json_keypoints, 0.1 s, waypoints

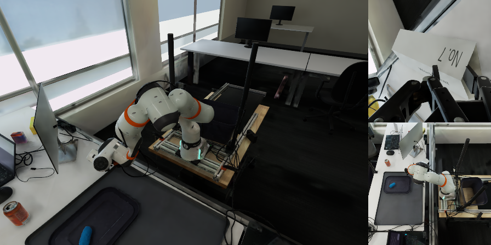R -365 409 33, 39 66 -64, -34 -55 -77, 38. Camera -782 -523 951, 66 48 -58, 59 -81 0
{"arm": {"points": [-411.5, 329.8, 110.4, -354.9, 424.6, 55.3, -374.3, 392.9, 11.0]}}

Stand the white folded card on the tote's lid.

{"arm": {"points": [-415.0, 333.5, 109.4, -357.5, 429.0, 56.1, -376.6, 397.3, 10.8]}}
